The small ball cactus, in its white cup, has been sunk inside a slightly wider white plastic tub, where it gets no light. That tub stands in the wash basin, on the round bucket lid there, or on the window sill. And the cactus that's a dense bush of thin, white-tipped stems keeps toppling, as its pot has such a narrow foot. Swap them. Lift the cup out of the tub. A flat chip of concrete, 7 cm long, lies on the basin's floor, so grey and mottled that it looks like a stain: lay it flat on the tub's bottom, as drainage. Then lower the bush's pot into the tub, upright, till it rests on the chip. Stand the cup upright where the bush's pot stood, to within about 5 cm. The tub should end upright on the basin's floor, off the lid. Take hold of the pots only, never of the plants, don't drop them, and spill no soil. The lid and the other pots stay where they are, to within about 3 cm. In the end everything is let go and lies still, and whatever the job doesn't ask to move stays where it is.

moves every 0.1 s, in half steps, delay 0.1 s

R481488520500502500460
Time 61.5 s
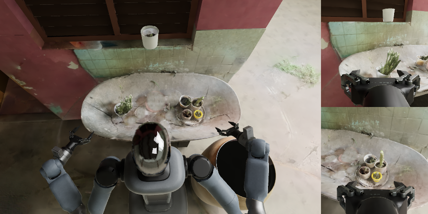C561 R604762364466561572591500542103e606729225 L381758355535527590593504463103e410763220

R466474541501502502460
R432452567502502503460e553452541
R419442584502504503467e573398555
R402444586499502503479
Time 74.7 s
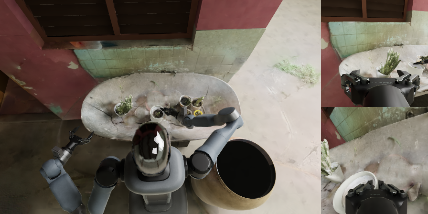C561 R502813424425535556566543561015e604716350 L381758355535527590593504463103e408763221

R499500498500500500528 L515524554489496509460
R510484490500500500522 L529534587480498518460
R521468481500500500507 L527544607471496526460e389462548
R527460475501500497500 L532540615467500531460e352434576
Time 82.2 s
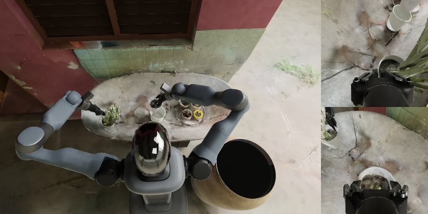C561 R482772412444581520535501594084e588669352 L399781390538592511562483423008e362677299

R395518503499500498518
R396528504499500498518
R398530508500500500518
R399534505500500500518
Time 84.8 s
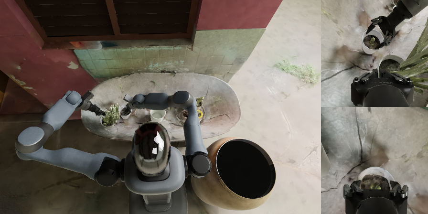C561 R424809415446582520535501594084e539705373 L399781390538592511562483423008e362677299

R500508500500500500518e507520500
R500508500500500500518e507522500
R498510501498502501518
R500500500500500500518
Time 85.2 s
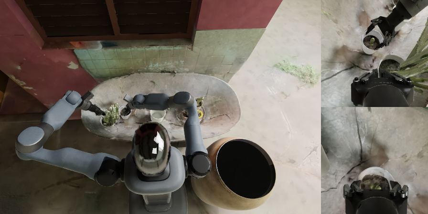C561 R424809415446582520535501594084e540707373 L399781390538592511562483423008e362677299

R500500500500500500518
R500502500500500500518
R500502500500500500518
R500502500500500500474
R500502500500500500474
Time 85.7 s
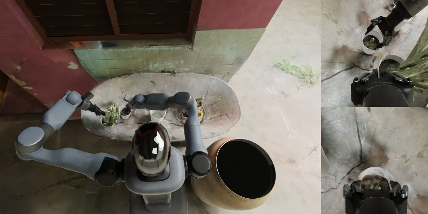C561 R424809415446582520535501594083e540707373 L399781390538592511562483423008e362677299

R502502499500500500479
R503504498499500498494
R503504498
R500500500
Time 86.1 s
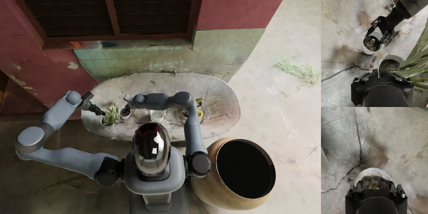C561 R424809416446582520535501593060e540707373 L399781390538592511562483423008e362677299

R500500500
hold
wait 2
R503474498500500500493
R506448499500500500493
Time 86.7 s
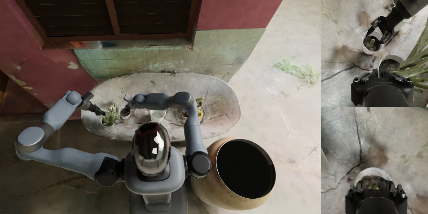C561 R424808415446582519535501594059e541705373 L399781390538592511562483423008e362677299

R515430505503496498495
R523430508507490496500
R553456525513480490500
R580484539517472486500
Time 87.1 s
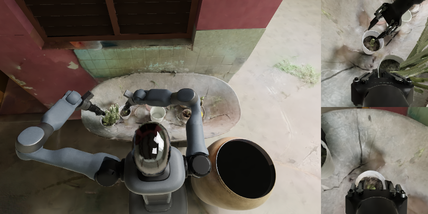C561 R428796417447583519530497595054e544697372 L399781390538592511562483423008e362677299

R601510550520464479500
R603518551524456477500
R604524553525454476500
R604526553524452474500
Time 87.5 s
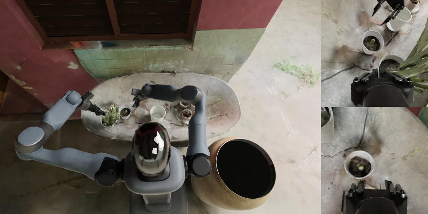C561 R450799427455587518494477597054e549689371 L399781390538592511562483423008e362677299

R600526546522448474500e521504500
R600526546522446474500e526514501
R597530541520446475500
R598530538519444473500
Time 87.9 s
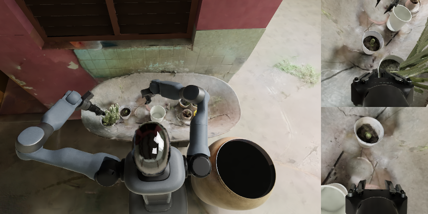C561 R468803435464592516455468583054e552688371 L399781390538592511562483423008e362677299

R600528537517444474500e517514502
R600526537516442475500e524522502
R601532532512444477500
R602532529510446478500
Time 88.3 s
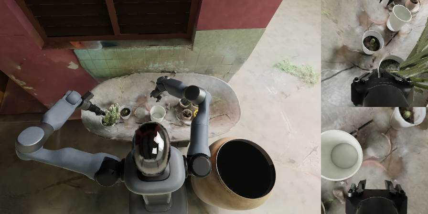C561 R488809442476596515419471551054e555690371 L399781390538592511562483423008e362677299

R609536525509448479500
R612538523509450479500e537532500
R604548509505456481500e544538500
R590558496502464487500
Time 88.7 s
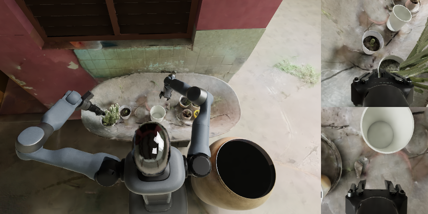C561 R513818448487598514401486509054e559694371 L399781390538592511562483423008e362677299

R553558483500476493500
R525554476500486496500
R502530483499492498500
R498512489
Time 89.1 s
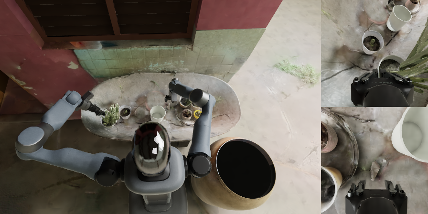C561 R521828444489599513401490496054e563699371 L399781390538592511562483423008e362677299

hold
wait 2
R498502485500512500500
R499504470497524499500
R498516464494530501500
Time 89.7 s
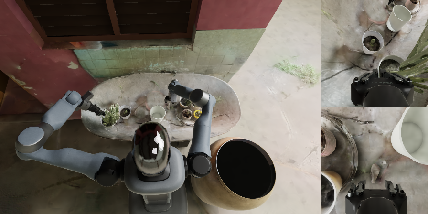C561 R521828442491599513401490505054e563699371 L399781390538592511562483423008e362677299

R496526472495534503500
R497538483496524500500
R497546490497514499500e504546502
R495540499500508500500e505546501
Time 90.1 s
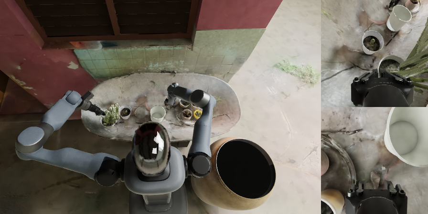C561 R520834439493599513403490523054e564702371 L399781390538592511562483423008e362677299

R497534499
R503518501
R501506502
hold
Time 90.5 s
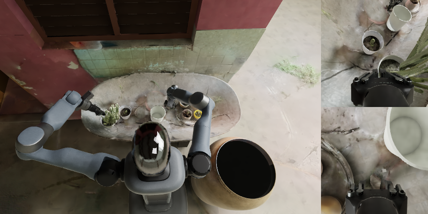C561 R519838439493599513404490524054e564707371 L399781390538592511562483423008e362677299

hold
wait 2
R500500500500498500460
R500498500500498500460
R499500498498500501460
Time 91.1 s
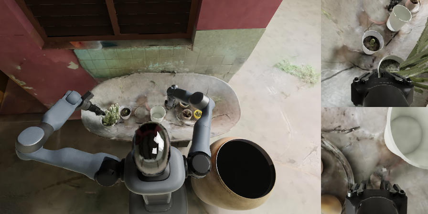C561 R519838439492599513403489524030e564707371 L399781390538592511562483423008e362677299

R501502497498500501471
R502474496500500500471
R505446493500500500471
R498402489498494501490
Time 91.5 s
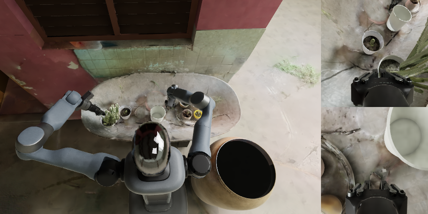C561 R520833438493599512403490523030e566703370 L399781390538592511562483423008e362677299

R489378481496488500490e540428481
R473368469496484500490e538424478
R463372456495482503490
R447398440495482503490
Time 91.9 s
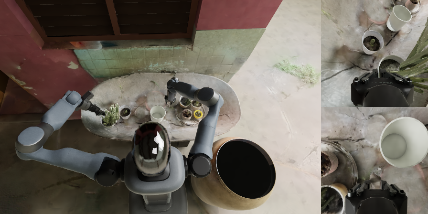C561 R516809432491599508401490514030e572689367 L399781390538592511562483423008e362677299

R440422435496484500490
R430472423494484501490
R423506422497486502490
R438516429496490500490
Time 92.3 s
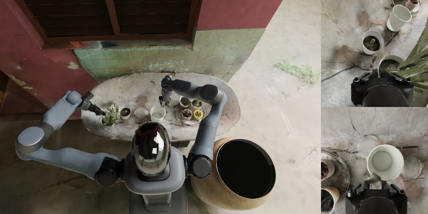C561 R503801419490599505401490504030e571681365 L399781390538592511562483423008e362677299

R451504443496492500490e493508504
R478498474e504508502
R492500491
hold
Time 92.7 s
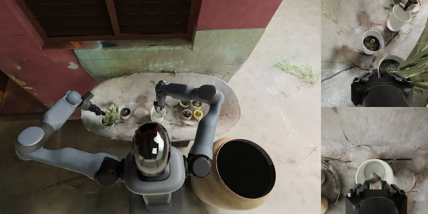C561 R496801411490599502401490501030e569683366 L399781390538592511562483423008e362677299

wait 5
R498530501
R494560501
R491592496
R488604500
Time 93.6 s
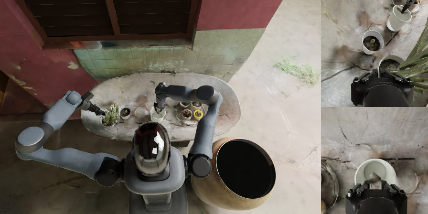C561 R496812412490599503401490501030e567689368 L399781390538592511562483423008e362677299

R488606500e482584517
R489600502e485586513
R491574501
R491548501
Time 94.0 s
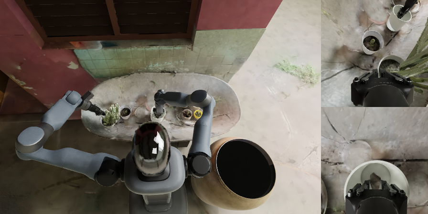C561 R494831412490599502400490501030e564702371 L399781390538592511562483423008e362677299

R496520505
R498506501
hold
hold
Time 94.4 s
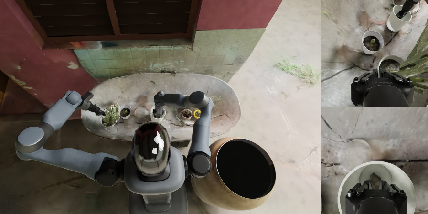C561 R494834412490599502401490501030e562705372 L399781390538592511562483423008e362677299

hold
R498500501501500502514
R498498501500500500510
R503472498500500500507
R503444498e528476493 Le515472510
R509404499e543454487 Le520464514
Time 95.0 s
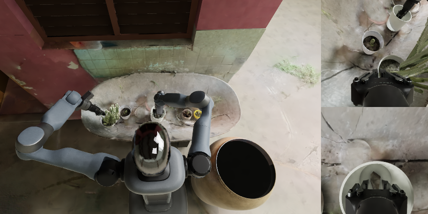C561 R494828413490599503400490501038e565701371 L399781390539591511562483423008e363676299

R509382495
R510368497500502500500
R516368495500504500500
R546388499499512498500 Le520468514
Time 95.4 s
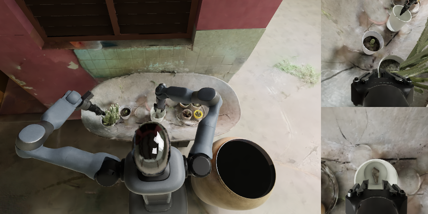C561 R497803412491600502401490504038e574689366 L399781390538592511562483423008e365672301

R573408502498518497500 Le521464516
R600438505497524495500
R614458506497528495500
R625472504496530493500e575496457
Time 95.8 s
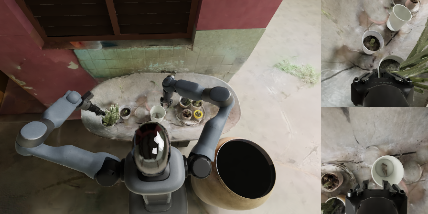C561 R517789413494600501402494521038e586680359 L399781390538592511562483423008e367669302

R623476505498530492500e567500457 Le516476512
R616474505497528495500 Le519474512
R614470506498524497500
R587472507501516497500
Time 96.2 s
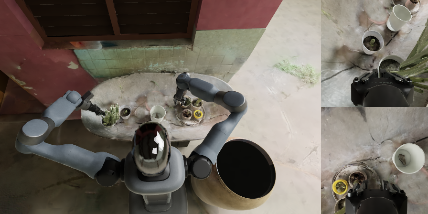C561 R539784414499600500407499538038e597679351 L399781390538592511562484423008e368667303

R563476505501510497500
R528488500 L528500509
R510496501e495484496 L557498518501498502492e525474527
Re489482502 L592496523503496501492e533470537
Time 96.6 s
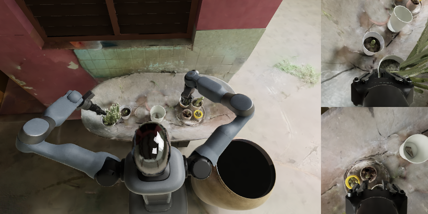C561 R550780415500600500410500544038e602678346 L404781392538592513563484424008e370665306

L606498524501494502492
L612496523500494500492
L612494526501494502492
L609492525501494502492e555464551
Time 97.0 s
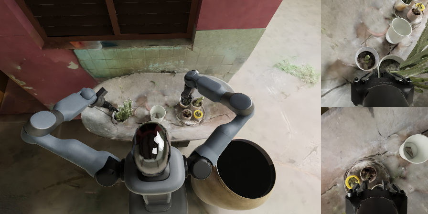C561 R550780415501600500410500543038e601676346 L425779399536592517569487428008e378660314

L612490526503494501492e568456553
Re491486501 L608490528504492502492
Re491484501 L606490527504492502492
L607494526504492502492
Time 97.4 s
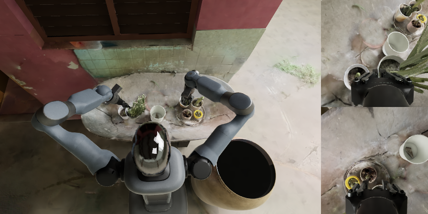C561 R550780415501600500410500543038e601675346 L448776405534592522573489433008e390654324

L607498529504492502492e588470553
L606508531503492501492e598474559
L603516538504492502492
L597522541505492501492
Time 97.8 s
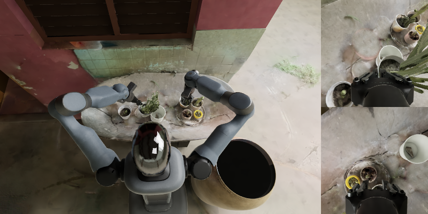C561 R550780415501600500410500543038e600674346 L470777411531592526578492438008e406651335

L603522542504494500492
L583516535
L566508531503496501492
L532502523
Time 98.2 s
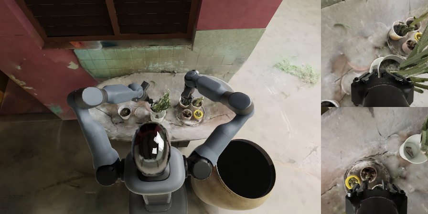C561 R550780415500600500410500543038e600674346 L488780417529591528580493440008e417653343

L510500510e493514508
L495502507e484512505
L499502505
L500500504
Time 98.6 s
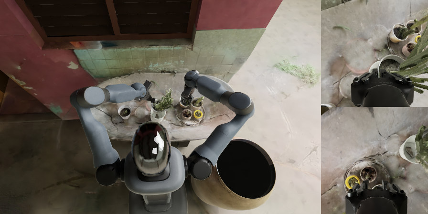C561 R550780415500600500410500543038e600674346 L489780418530591528580492441008e419655345

L500500504
L499500505
L499500505
hold
hold
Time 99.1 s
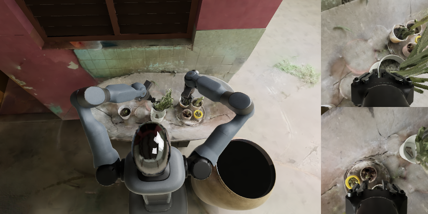C561 R550780415500600500410500543038e600674346 L489780418530591529580493441008e419655346

hold
L498524504
L496548505
L493574500
L493584500e482566536
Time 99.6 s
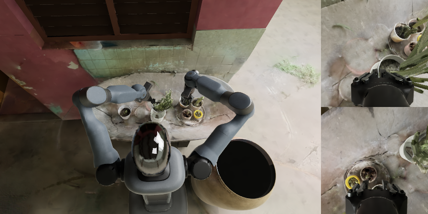C561 R550780415500600500410500543038e600674346 L489788419530591529580493441008e418661349

L493586500e475574537
L496582498
L502560499
L497544499
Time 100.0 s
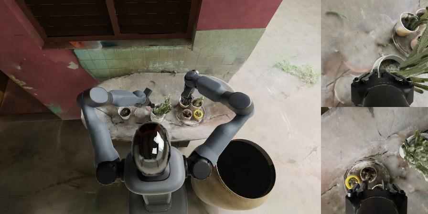C561 R550780415500600500410500543038e600674346 L487803419529591529580493441008e416671355

L498520501e483528507
L500506500e483518503
L504498500
L504498500
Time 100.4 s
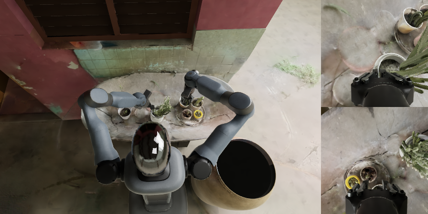C561 R550780415500600500410500543038e600674346 L487807420529591529580493441008e415675356

L503498498
L505498497
L502500496
hold
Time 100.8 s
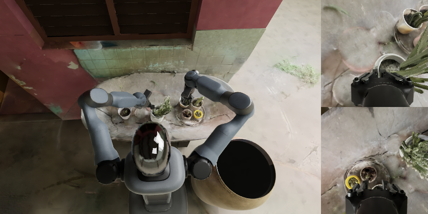C561 R550780415500600500410500543038e600674346 L487807420529591529580493441008e415676356

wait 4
L500504500
L500508500
L498512501
L498512504e486522504
L498512504e483524503
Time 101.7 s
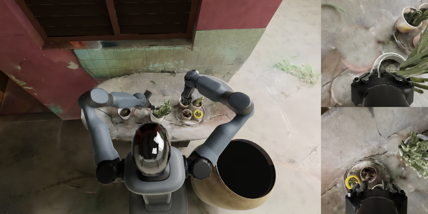C561 R550780415500600500410500543038e600674346 L487809419529591529580493440008e414677357

L499508503
L499506503
L499508503
L498512501
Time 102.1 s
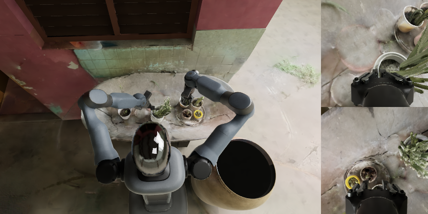C561 R550780415500600500410500543038e600674346 L487810420529591529580493441008e413679357

L498514501
L500500500
hold
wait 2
R500500500500500500540 L500502500500500500514
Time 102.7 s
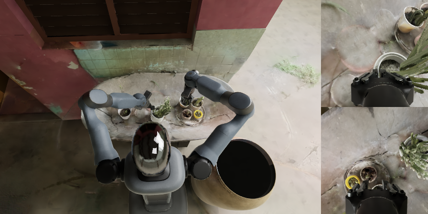C561 R550780415500600500410500543038e600674346 L487810420530591529580493440008e413679357

R500500500500500500540 L500500500500500500507
R500500500500500500540 L498482501
R500500500500500500536 L493464504
R500500500500500500524 L486434504e473466474
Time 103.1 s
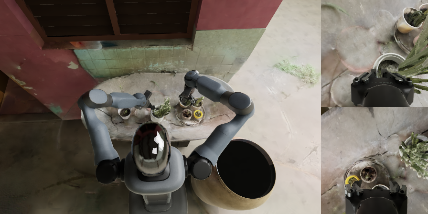C561 R550780415500600500410500543084e600674346 L487808420530591529580493440015e412678356

R500500500500500500513 L481416499e468454465
L450412494
L422420485
L396436479
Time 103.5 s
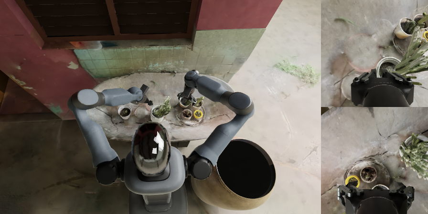C561 R550780415500600500410500543102e600674346 L480791420530591529580493441015e405668348

Re494490501 L395444475e448446426
Re494490501 L418456478e476448442
L440464488
L470484492
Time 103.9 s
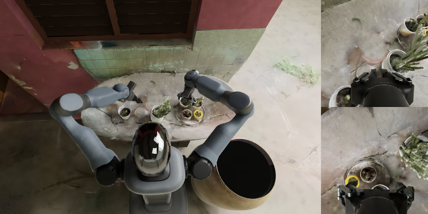C561 R550780415500600500410500543102e599673346 L462779417530591530580493441015e396659336

L486500496e503492494
L496508493e507494500
L498504497
L498504497
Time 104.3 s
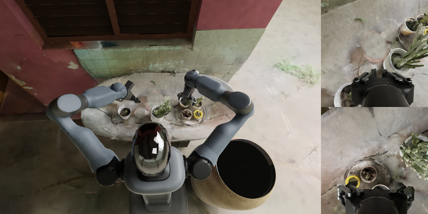C561 R550780415501600500410500543102e599673346 L460777416530591530580493440015e395657333

L498504497
L498504497
L498504497
hold
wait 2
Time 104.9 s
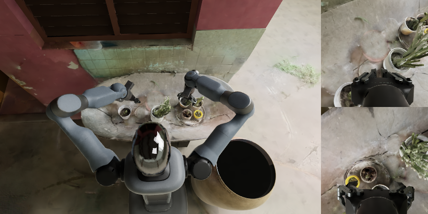C561 R550780415500600500410500543102e599673346 L460778416530591529580493440015e395657333

hold
hold
hold
hold
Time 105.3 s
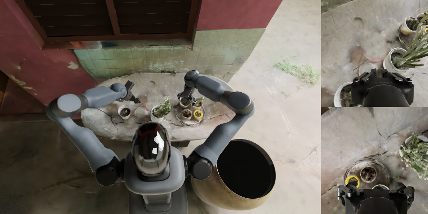C561 R550780415500600500410500543102e599673346 L460778416530591529580493440015e395657333

hold
hold
hold
hold
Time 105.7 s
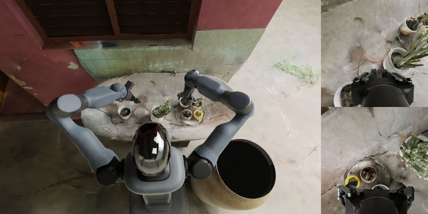C561 R550780415500600500410500543102e599673346 L460778416530591529580493440015e395657333

hold
hold
hold
